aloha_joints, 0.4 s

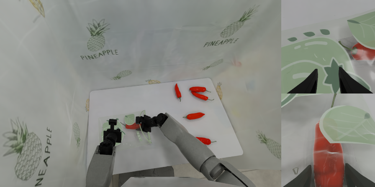R joints -8 -12 40 61 19 3 48, 414 76 26, 1 74 -67, 100 -1 0, 49. L joints -28 5 -3 -98 2 31 0, 372 212 83, 63 -4 -78, -8 -100 -1, 31. Torso joints -65. Base. Camera 162 58 964, 47 0 -88, 0 -100 0
[-0.493, 0.084, -0.055, -1.712, 0.038, 0.534, 0.005, 0.34, -0.135, -0.206, 0.691, 1.072, 0.329, 0.051, 0.838, 0.54, -0.065, 0.000, 0.000, 0.000]

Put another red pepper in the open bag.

[-0.493, 0.084, -0.055, -1.712, 0.038, 0.534, 0.005, 0.34, -0.134, -0.211, 0.691, 1.080, 0.329, 0.050, 0.841, 0.58, -0.065, 0.000, 0.000, 0.000]
